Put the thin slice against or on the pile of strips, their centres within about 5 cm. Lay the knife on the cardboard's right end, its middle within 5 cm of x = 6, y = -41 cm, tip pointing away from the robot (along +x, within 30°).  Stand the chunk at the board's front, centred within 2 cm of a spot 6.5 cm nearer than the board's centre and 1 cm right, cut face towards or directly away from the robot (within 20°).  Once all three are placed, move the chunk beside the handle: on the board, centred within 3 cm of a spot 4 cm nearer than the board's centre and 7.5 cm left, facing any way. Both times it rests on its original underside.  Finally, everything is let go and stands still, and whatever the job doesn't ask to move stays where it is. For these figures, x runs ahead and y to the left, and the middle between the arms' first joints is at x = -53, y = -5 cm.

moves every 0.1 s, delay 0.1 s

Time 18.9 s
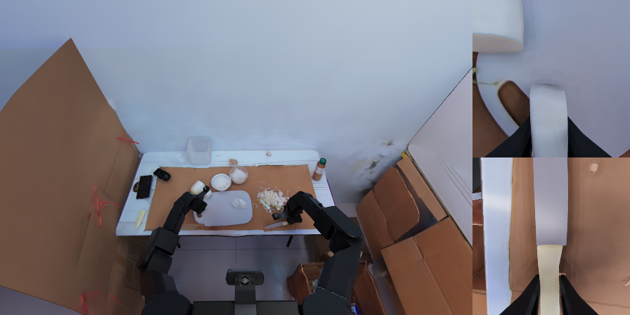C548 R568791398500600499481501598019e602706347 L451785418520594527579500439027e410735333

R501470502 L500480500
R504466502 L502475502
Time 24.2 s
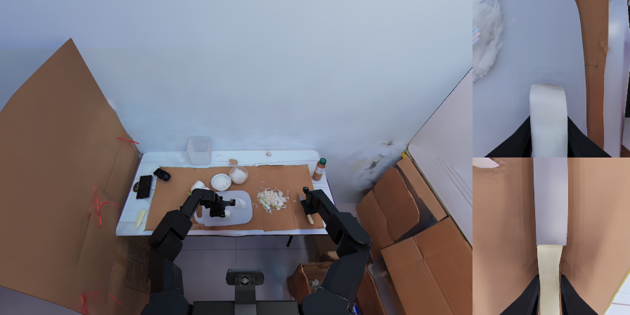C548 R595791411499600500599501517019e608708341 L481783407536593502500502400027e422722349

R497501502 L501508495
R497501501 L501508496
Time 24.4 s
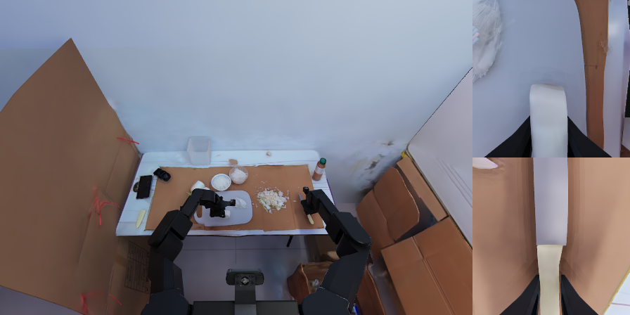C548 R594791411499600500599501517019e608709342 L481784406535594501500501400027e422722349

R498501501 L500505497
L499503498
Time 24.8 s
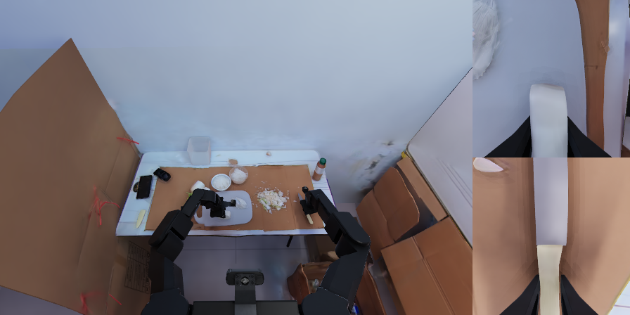C548 R594791411499600500599501517019e608709342 L481784406535594501500501400027e423722349

L500502498
L499503499
L499502499
hold
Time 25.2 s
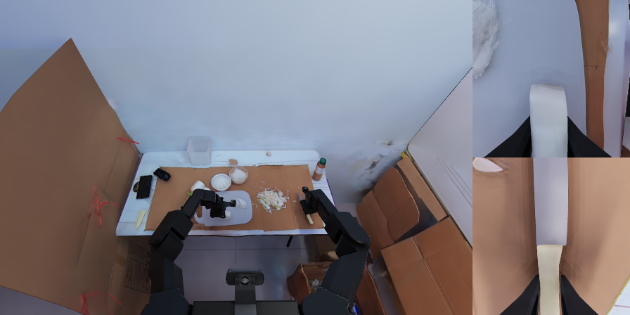C548 R594791411499600500599501517019e608709342 L481785406535594501500501400027e423723349

hold
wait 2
R500500500500500500526 L500500500500500500530
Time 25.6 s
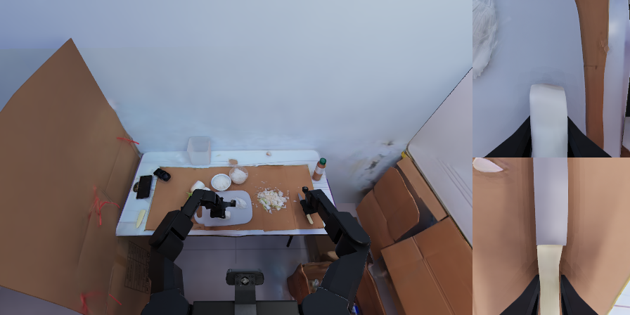C548 R594791411499600500599501517021e608709342 L481785406535594501500501400030e423723349

R500500500500500500526 L500500500500500500530
R500500500500500500520 L500500500500500500523
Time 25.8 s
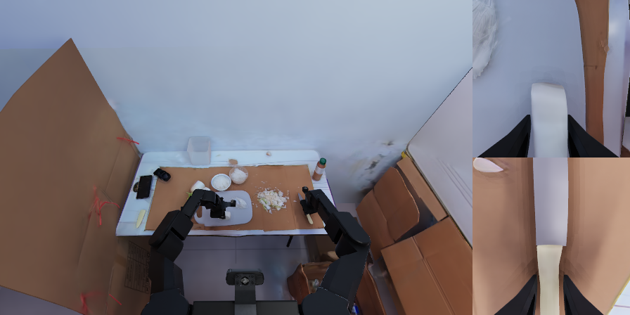C548 R594791411499600500599501517041e608709342 L481785406535594501500501400053e423723349

L500500500500500500505
hold
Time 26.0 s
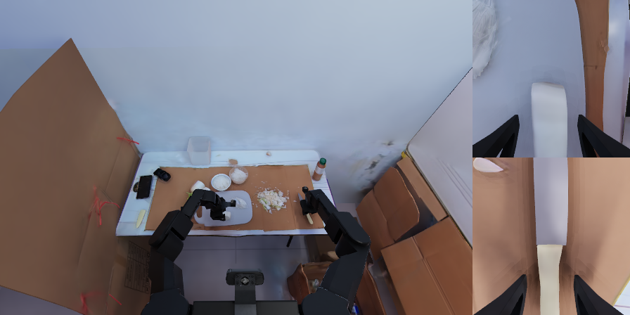C548 R594791411499600500599501517043e608709342 L481785406535594501500501400055e423723349

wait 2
R500488497 L498493500
R500476493 L495487500
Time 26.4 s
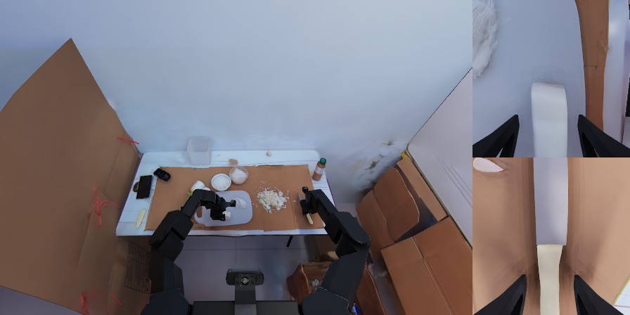C548 R594791411500600499599501516043e609708341 L481785406534594500500500400055e423723349

R499464492 L494480501
R503459491 L490476503
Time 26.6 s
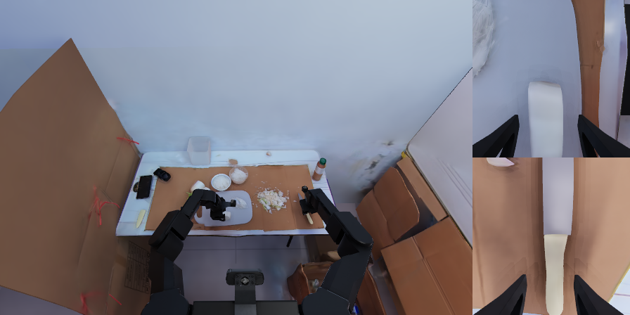C548 R594785409500600498599500517043e611706340 L481783405534594498500498400055e422722348

R501462491 L490475504
R497467492 L492474505
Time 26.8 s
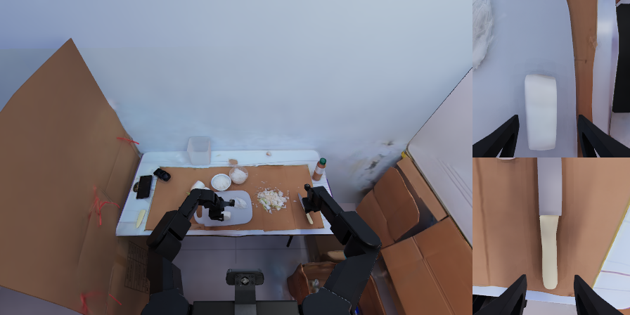C548 R595778408501600499599499517043e615703337 L479781404534594498501497400055e420722348

R497481494 L496478507503501500500
R499491497e505491497 L498483509503501500500
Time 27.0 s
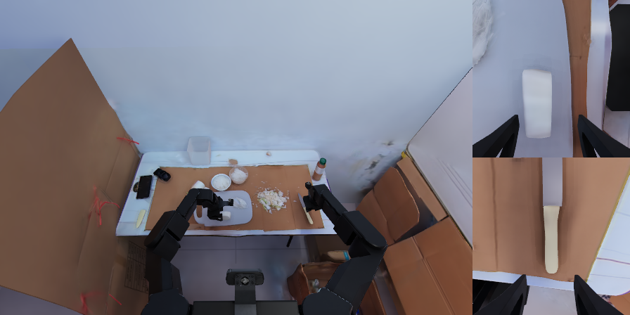C548 R593773407499600500598501518043e617701336 L478778404534594498500498400055e419721348

R500498497e502494499 L499487508503500499500
R504498497 L500489506
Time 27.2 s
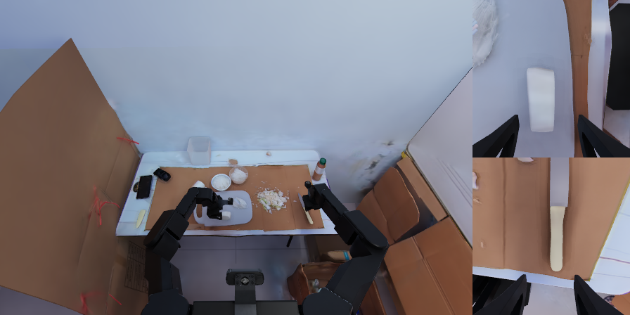C548 R593773408499600500598501518043e617700336 L478778404534594498500498400055e418721348

R505500496 L499490506
R505500496 L499491505
